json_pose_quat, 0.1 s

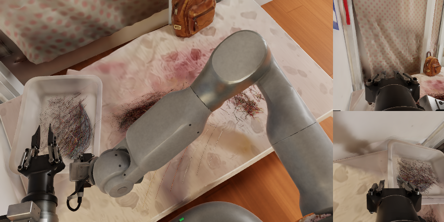R 469 198 92, 48 38 -79, 84 -45 30, 41. L 511 189 317, 93 -31 -18, -32 -95 0, 24. Camera 140 66 934, 38 -22 -90, -50 -87 0
{"right": {"position": [0.469, 0.198, 0.092], "rotation": [0.027, -0.787, -0.525, -0.324], "gripper": 0.041}, "left": {"position": [0.511, 0.189, 0.317], "rotation": [0.103, 0.757, -0.124, 0.634], "gripper": 0.024}}

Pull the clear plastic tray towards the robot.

{"right": {"position": [0.480, 0.207, 0.072], "rotation": [0.028, -0.787, -0.526, -0.322], "gripper": 0.042}, "left": {"position": [0.510, 0.189, 0.317], "rotation": [0.103, 0.757, -0.124, 0.633]}}
